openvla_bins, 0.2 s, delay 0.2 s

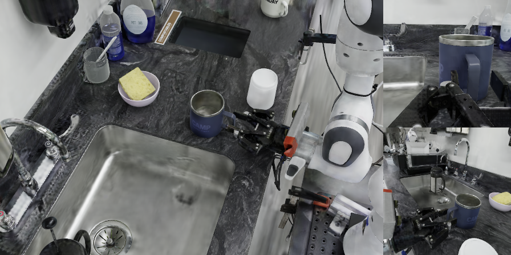R 110 -17 1136, -90 -35 24, 43 -72 54, 47. Camera 942, 0 -61 -79

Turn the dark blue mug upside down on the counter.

128 128 128 127 128 128 126
